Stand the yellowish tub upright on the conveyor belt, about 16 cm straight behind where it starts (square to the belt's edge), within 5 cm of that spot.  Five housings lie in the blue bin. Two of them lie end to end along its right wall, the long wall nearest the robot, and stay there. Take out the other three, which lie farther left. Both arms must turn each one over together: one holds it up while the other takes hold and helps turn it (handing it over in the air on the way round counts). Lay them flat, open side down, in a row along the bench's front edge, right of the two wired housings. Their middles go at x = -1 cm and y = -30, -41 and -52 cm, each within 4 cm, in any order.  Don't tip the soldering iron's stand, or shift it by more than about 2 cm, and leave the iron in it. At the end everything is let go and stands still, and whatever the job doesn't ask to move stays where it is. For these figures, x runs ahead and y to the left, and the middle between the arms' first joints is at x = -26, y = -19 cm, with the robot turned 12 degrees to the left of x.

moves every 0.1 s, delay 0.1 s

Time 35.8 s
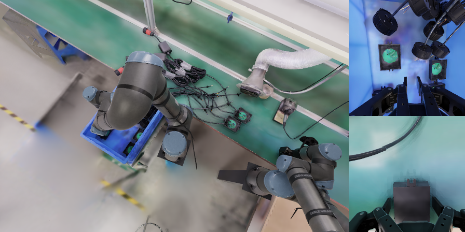C573 R665768267500600499584499446087 L408778332520597488583477449024

L499553510509500513500
L501545508508500512500
L503537507507500511500
L504529505506500509500
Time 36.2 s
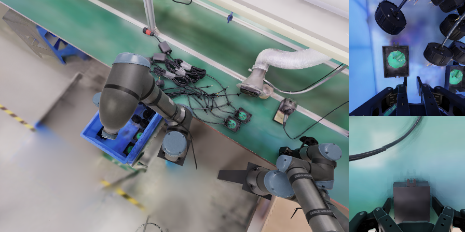C573 R665768267500600499584499446087 L407793335507600496585492447024

L503520504504500507500
L503513502503501504500
L502508501
L501504500
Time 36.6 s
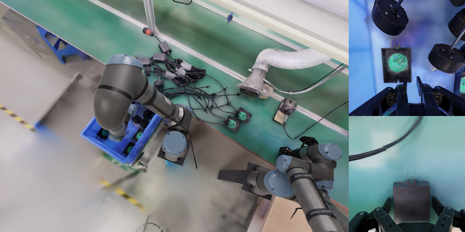C573 R665768267500600499584499446087 L407798336501600499585499447024

L501503500
hold
hold
hold
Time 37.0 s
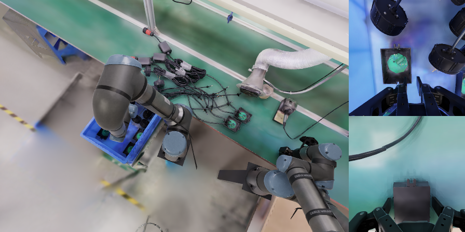C573 R665768267500600499584499446087 L407799336500600500584500446024

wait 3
L500506501
L501519503500499500500
L501525504
L501522504
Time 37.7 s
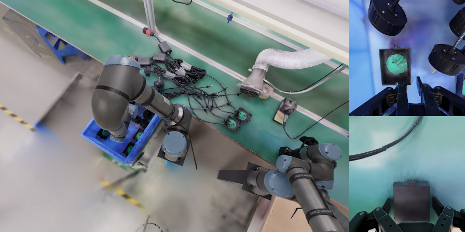C573 R665768267500600499584499446087 L408801336501600500585500447024

L501516504
L500509503
L500505502
L499502501
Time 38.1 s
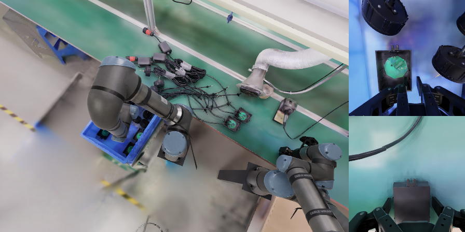C573 R665768267500600499584499446087 L408805337501600500585500447024

hold
hold
hold
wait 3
L500500500500499500476
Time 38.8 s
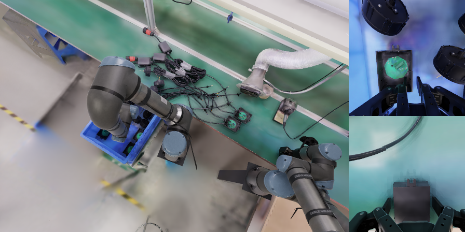C573 R665768267500600499584499446087 L408806337500600500585500447024

L500499500500499500476
R500499500 L500499500500499500476
hold
R500493501 L500492500500500500488
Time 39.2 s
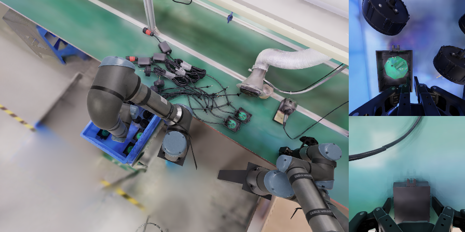C573 R665768267500600499584499446087 L408806337500600500585500448013

R500486501 L500486500
R500471502 L500470500
R499458502501500501500 L501456500
R490443508502500503500 L501438500
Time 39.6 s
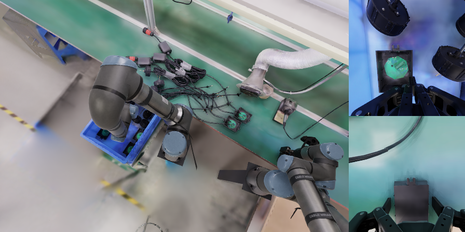C573 R665766267500600499584499446087 L408803337500600500585500448003

R480432513503499506500 L501424500
R466430523504497509500 L502414500
R455432530505496512500 L503408500499500499497
R462449525504496510500 L503428500
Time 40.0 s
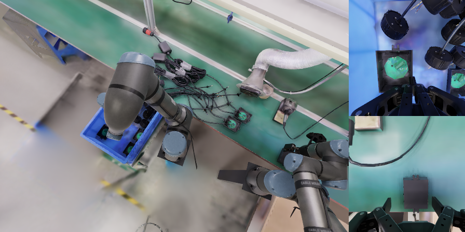C573 R661750271496600501585504447087 L408786337500600500585500448003

R456453529504496512500 L510427501497499493497
R452454532505496513500 L517426501495498488497
R446451537505495514500 L528421502493497481497
R441448540506495515500 L538416503491497476497
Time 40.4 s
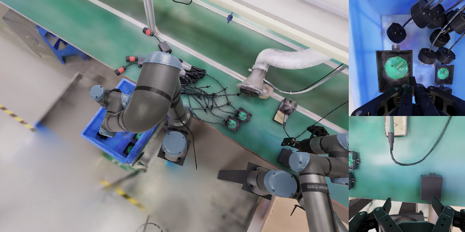C573 R650738278486599504585514450087 L410767338505600498586495449003

R453459532505496512500 L533435502493497480497
R452458532505496512500 L541436503492497479497
R450456534505495513500 L547437503492497477497
R445452538505495514500 L556434504491496474497
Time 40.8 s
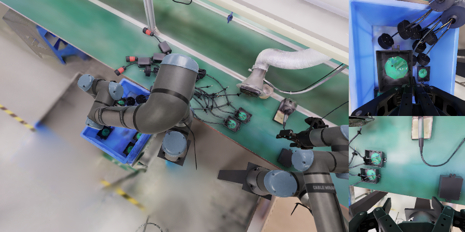C573 R638727286475596508585526454087 L418750338523597493584476452003

R440448541506494516500 L562430505490496472497
R453459532505496512500 L550446504492497478497
R452458533505496513500 L552444505491497477497
R450457534505496513500 L554443505491497476497
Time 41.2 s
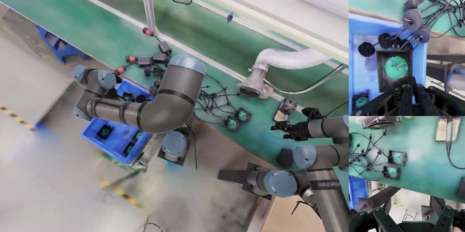C573 R625716295463592511583538459087 L431735340544589487578455457003

R445452538505495514500 L559437506490496474497
R440448542506495515500 L564433506490496472497
R453459533505496512500 L550447505492497478497
R452458533505495513500 L552446505492497477497
